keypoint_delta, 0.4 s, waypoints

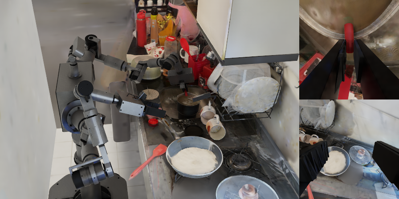R 33 768 1052, 92 37 14, 25 -28 -93, 72. L 217 1141 1783, 28 91 30, -96 24 16, 11. Camera 1196, 0 56 83, 100 0 0

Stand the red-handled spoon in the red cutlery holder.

R500500500500501500500501500 L500492500511498499489503502
